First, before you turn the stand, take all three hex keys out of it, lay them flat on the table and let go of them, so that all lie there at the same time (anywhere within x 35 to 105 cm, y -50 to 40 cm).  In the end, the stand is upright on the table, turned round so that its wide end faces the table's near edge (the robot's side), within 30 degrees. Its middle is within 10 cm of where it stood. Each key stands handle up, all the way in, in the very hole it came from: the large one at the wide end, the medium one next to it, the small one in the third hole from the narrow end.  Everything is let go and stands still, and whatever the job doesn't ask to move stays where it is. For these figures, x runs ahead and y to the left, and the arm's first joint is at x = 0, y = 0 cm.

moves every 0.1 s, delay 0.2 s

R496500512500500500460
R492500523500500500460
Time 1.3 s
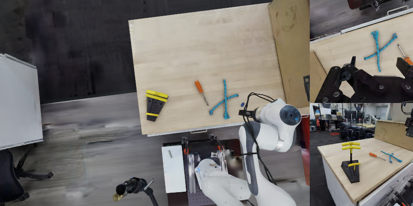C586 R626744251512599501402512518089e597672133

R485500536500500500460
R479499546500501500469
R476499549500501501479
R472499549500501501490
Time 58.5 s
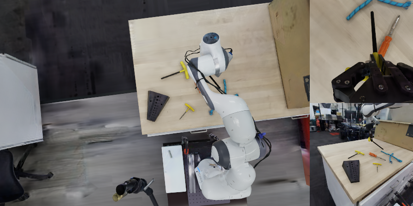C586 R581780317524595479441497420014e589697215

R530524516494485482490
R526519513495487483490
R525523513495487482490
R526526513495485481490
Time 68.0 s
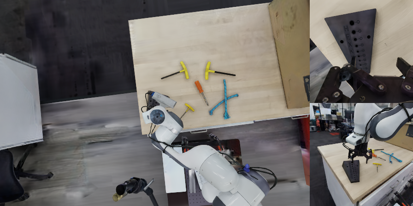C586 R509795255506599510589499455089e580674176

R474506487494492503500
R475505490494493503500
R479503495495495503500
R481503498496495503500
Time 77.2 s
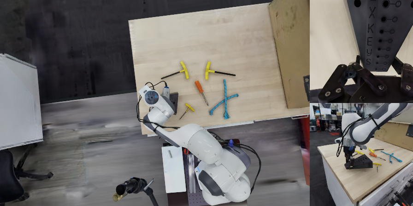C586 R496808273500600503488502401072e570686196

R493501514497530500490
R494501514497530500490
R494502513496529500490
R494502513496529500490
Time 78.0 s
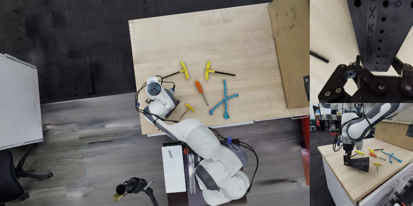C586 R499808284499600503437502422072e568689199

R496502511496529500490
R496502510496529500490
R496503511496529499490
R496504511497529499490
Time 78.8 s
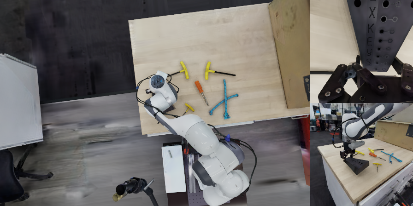C586 R503809293500600503405500468072e566692202

R490516504497513500490
R489514503498510500490
R488510501498507500490
R488509500498505501490
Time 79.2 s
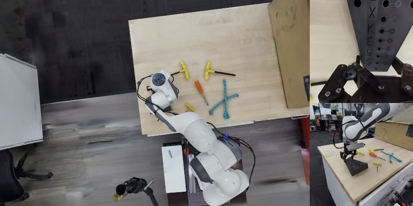C586 R505813295500600502401501484072e564695204

R488510500498504501490
R488511500499504501490
R488511500499503501490
R488509500499503501490
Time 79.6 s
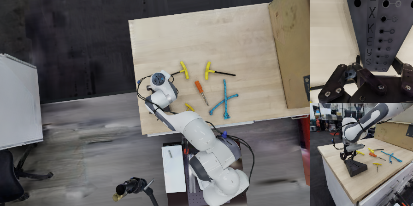C586 R505815296501600501401501487072e564696205

R488506500499503501490
R488504499499503501490
R488504499
R489504499
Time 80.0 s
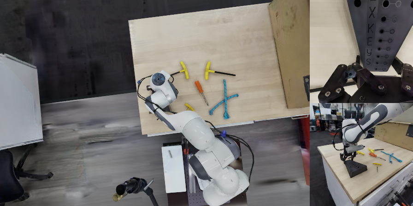C586 R505817296500600501401501488072e563697206

R489504499
R490503500
R493503500
R496502500
hold
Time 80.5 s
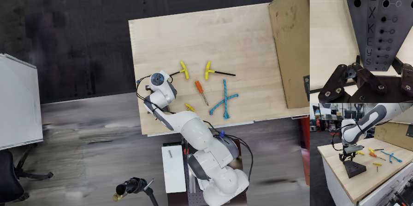C586 R502817296499600501401500489072e562698206

R501501499
R502501498
R502501498
R502501498
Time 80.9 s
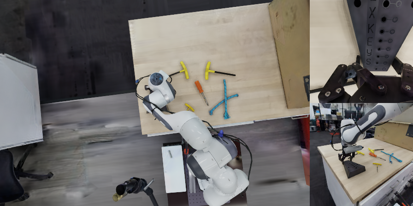C586 R501817296499600501400499490072e561698206

R502501498
R502501498
R502501498
R502501498
R502501498
R502501498499499499518
R502501499499499499518
R501501499500499500518
R500500502501499500510
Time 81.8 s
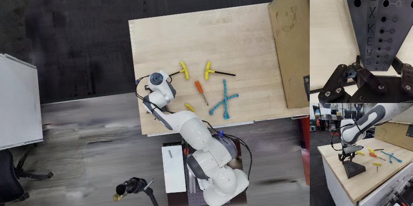C586 R502817295500600500400500490075e561698206

R499498503
R499496503
R499496503
R499496503
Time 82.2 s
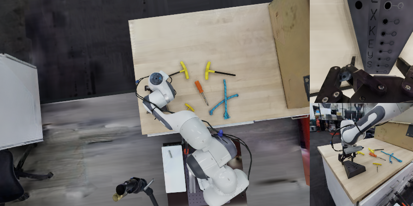C586 R502818295501600499400500490089e561699206

R499497503
R500498502
hold
hold
R501488499
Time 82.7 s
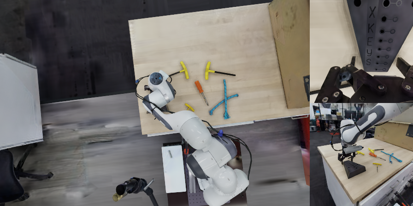C586 R502818296500600500400500490089e561699206

R501478499
R507467496497503500500
R513461491494505499500
R525466483490510499500
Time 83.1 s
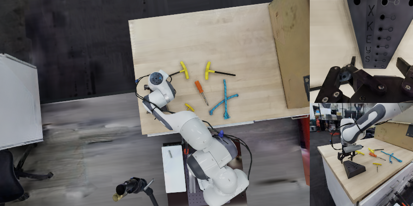C586 R501815296499600501401499490089e562698205

R534474477487514500500
R531484477487515500500
R534491473486516501500
R536495468485518501500
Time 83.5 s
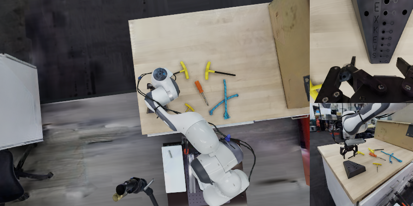C586 R508805294500600494400500496089e565693203

R531496469487516501500
R533495468487517502460
R535494466486518503460
R530494468487516503460
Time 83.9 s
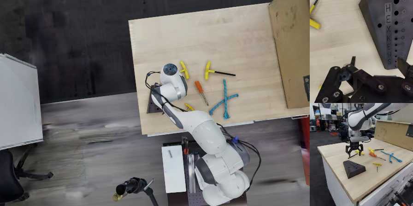C586 R518803290499598483400500509088e570690202

R533494468487517503469
R534495466486518504479
R529495469487516503489
R531496468487517504500
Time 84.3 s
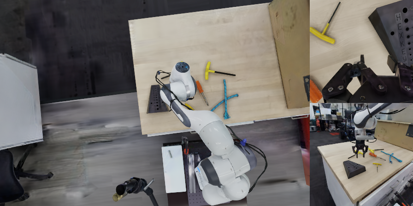C586 R529803284493596472402500522051e575688201

R532496467487518505500
R527497470488516505500
R530497469488516505500
R530498469487517506500
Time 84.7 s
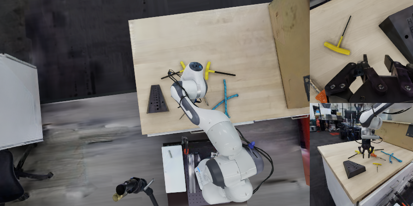C586 R540803277485592463407500536044e580685200

R526498471488515506500
R524499473489514507500
R519500476491512507500
R515500478492511507500
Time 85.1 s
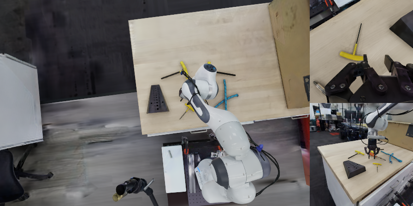C586 R550804271476587456413501549044e584684199

R512500480493509506500
R509498483494508505500
R503497486496506505500
R500497488496505505500
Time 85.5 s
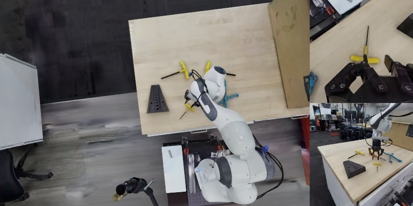C586 R557805267469583453417501556044e588683199

R499499489496505505500
R500500490496505504500
R501502491496505504500
R502503491496505505500
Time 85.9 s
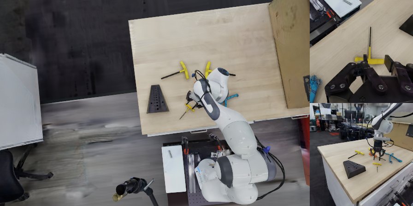C586 R559806265465581452420501559044e589683199

R500502492496505505500
R499501494497504504500
R497500495497503503500
R496499496498502503500
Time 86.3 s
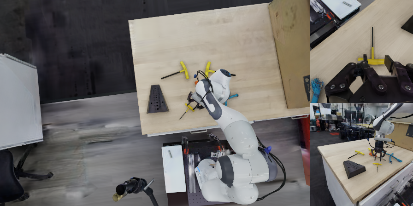C586 R560807264463579452421500562044e590683199

R495499497498502503500
R495499497498502503500
R497499497498502502500
R499500498
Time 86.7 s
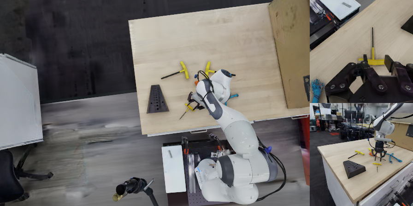C586 R560807263461579452422500563044e590683199

hold
hold
hold
R497506497
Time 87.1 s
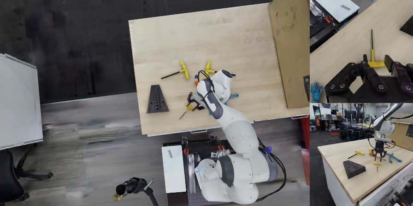C586 R559807263460577451423500564044e590683199

R495511494
R494514493
R494515494
R493515497
R493514498
